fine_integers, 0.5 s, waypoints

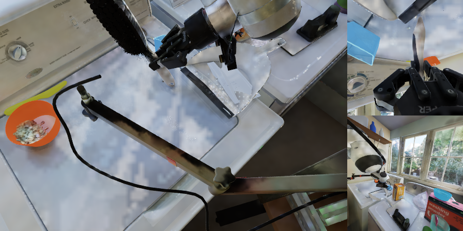R 502 -437 96, 79 -10 -61, 25 95 18, 23. Camera 566 -62 533, -13 -44 -89, -96 28 0
50240,-43687,9588,3864,21937,587,2323

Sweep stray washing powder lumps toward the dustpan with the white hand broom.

49195,-46626,10525,5382,21642,1376,3
